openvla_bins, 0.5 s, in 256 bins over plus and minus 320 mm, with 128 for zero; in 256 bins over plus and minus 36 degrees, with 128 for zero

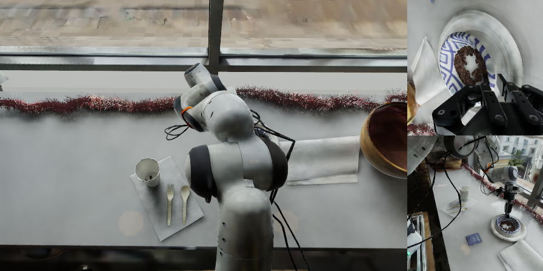R 141 -3 1138, 53 67 52, -64 -8 76, 21. Camera 1039, 0 -46 -89

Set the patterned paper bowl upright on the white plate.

120 110 103 147 103 141 61
